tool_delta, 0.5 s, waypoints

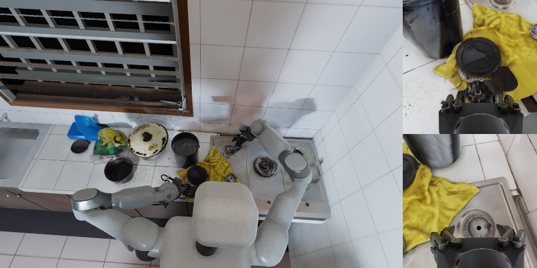R 197 1286 751, -41 91 11, 24 -1 97, 88. L -92 1290 473, 25 86 44, 87 0 -50, 49. Camera 1351, 0 83 55, 100 0 0

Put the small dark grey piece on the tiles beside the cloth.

R516474499500500500501 L497485499501500497457
